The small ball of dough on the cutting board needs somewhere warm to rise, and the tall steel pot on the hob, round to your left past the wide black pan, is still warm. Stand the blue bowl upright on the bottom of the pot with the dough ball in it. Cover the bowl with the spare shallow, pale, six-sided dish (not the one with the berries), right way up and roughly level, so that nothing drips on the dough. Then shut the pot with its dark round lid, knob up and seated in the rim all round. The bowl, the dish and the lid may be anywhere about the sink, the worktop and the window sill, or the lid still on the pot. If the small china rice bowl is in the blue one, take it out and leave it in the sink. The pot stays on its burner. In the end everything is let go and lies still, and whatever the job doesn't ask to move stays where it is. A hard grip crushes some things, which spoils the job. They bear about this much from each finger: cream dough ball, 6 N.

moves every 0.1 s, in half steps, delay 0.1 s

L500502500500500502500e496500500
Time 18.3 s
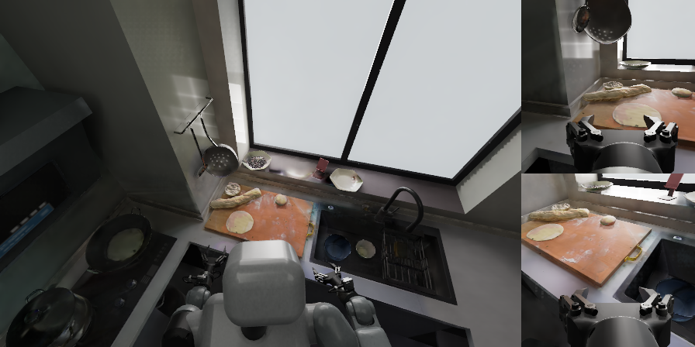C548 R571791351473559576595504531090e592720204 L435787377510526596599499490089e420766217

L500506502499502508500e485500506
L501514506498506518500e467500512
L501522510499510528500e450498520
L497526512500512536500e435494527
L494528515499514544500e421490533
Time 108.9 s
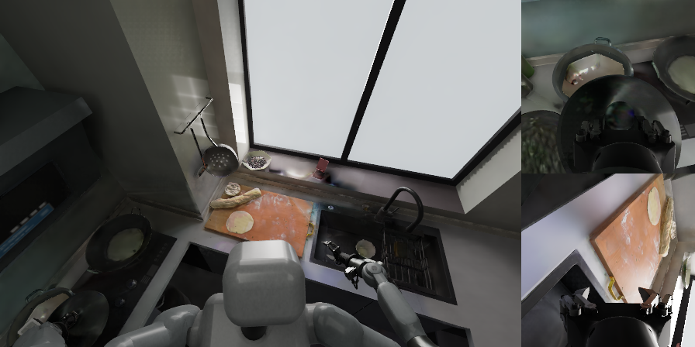C548 R579794374456564563463423552089e624713240 L305750283451582530549498587050e402627240

L421494511500492498490
L423496511500494500490
L425498510498494498490
L425496512498494498490
L421494513500494498490
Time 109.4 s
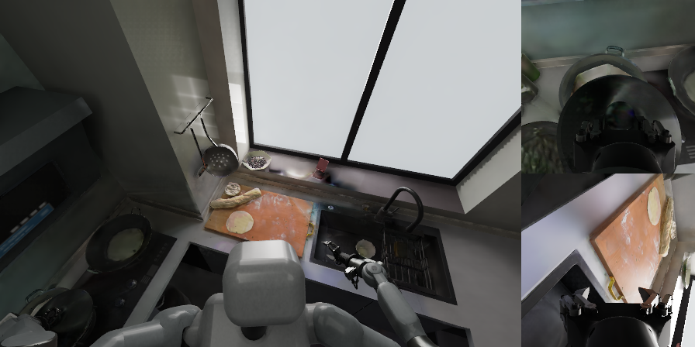C548 R579794374456564563463423552089e624713240 L287750286452584526543497590050e389633245

L420494509500492498490
L421494511498492498490
L423494513498494498490
L425504510500494498490
L431510510500494500490e456542535
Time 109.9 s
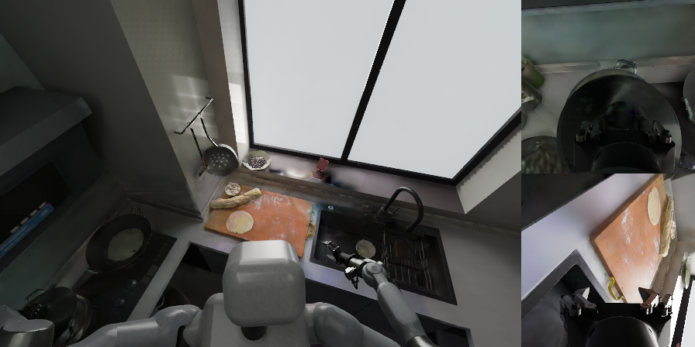C548 R579794374456564563463423552089e624713240 L269751288454586521537497593050e377641251

L441512509500494500490e462538534
L464504506
L484508502
L496518502
L502528504
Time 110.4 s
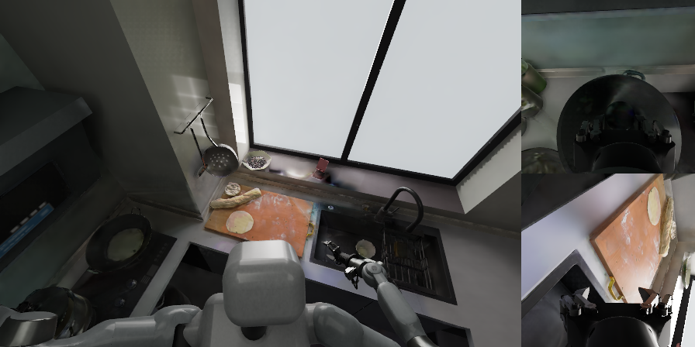C548 R579794374456564563463423552089e624713240 L259754289453586520534497594050e370648256

L502526500
L502518500
L502516500
L502514500
L502514500
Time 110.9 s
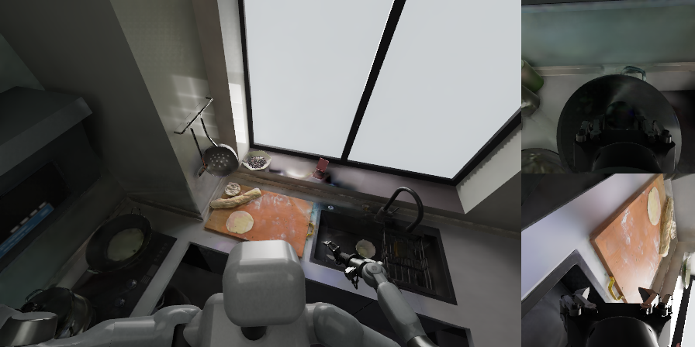C548 R579794374456564563463423552089e624713240 L259759289453586520535497594050e368650257

L504510500500500502490
L502508500503500506490
L506508499
L506508499502500504490
L504508498503500506490e504502477
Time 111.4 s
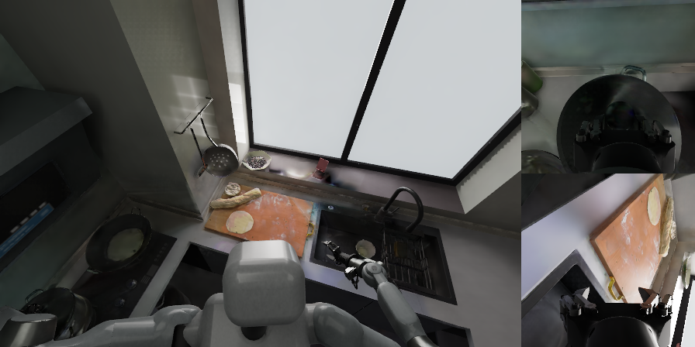C548 R579794374456564563463423552089e624713240 L259761289450584521535497594050e368650256

L506508497e503504473
L504506498
L504504498
L504504500
L504506500
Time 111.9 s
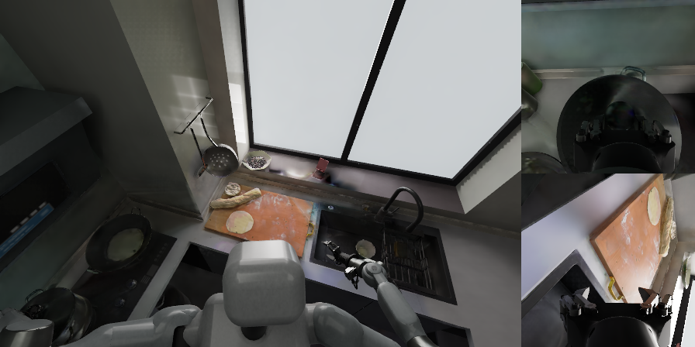C548 R579794374456564563463423552089e624713240 L259761289448582522535497594050e369651252

L504506498
L504504500
L504504500
L502504500
L502504500500500500526
L502502500500500500526
L502502500500500500523
L500500502500500500507
hold
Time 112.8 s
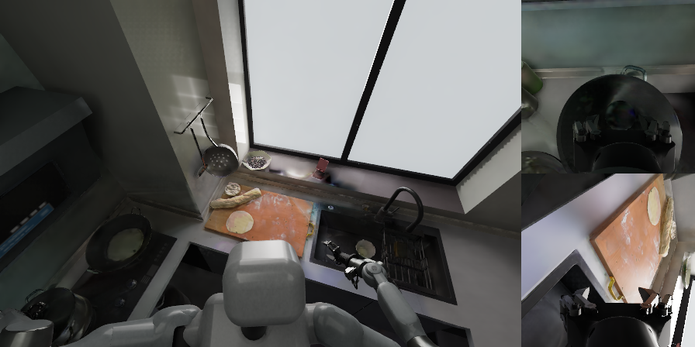C548 R579794374456564563463423552089e624713240 L259762289448583522535497594074e370650252

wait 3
L515476494
L531454489
L536436484
L541436485
L543420485
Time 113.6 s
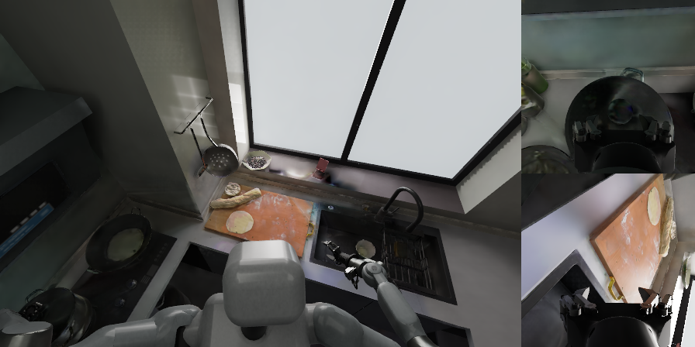C548 R579794374456564563463423552089e624713240 L265752286448582522535498594075e376643250

L545406487
L528440495
L510484501
L508508503
L504504502
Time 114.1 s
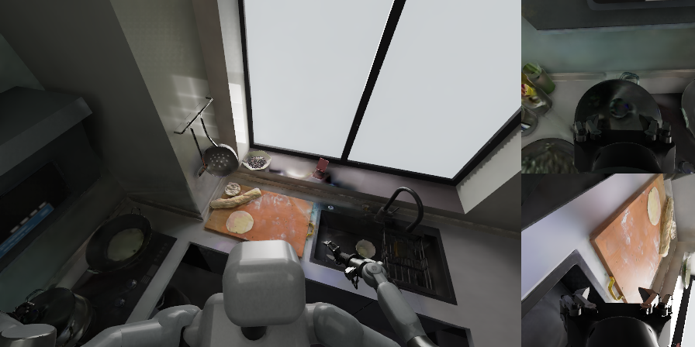C548 R579794374456564563463423552089e624713240 L271738284447582522535498594075e385634248

hold
hold
hold
hold
hold
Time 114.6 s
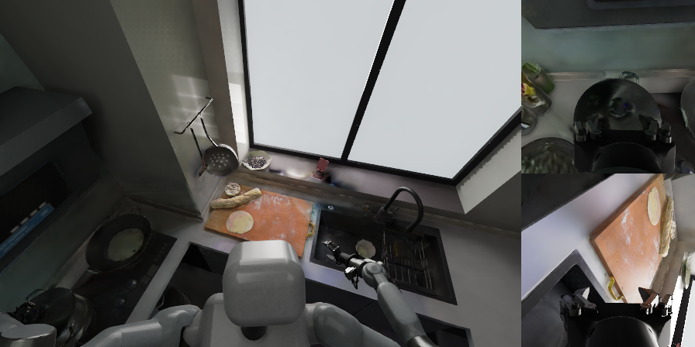C548 R579794374456564563463423552089e624713240 L271738284448582522535497594075e385634248

hold
hold
hold
hold
hold
